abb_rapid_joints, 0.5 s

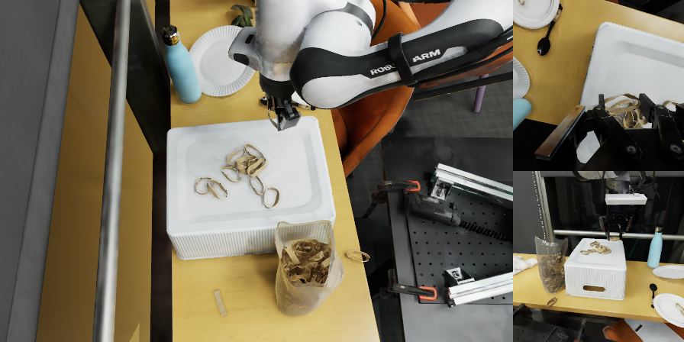R joints -15 22 2 -100 -2 123 -37, 633 -158 255, -1 -1 -100, -42 91 -1, 52. Camera 640 332 985, 4 -44 -90, -100 -6 -1
MoveAbsJ [-15.4,22.1,1.8,-100.4,-1.6,123.0,-37.2], vmax, fine, tool0;
g_MoveTo 52.0;

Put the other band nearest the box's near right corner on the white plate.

MoveAbsJ [-16.1,22.5,2.5,-99.5,-0.9,122.4,-37.6], vmax, fine, tool0;
g_MoveTo 11.2;
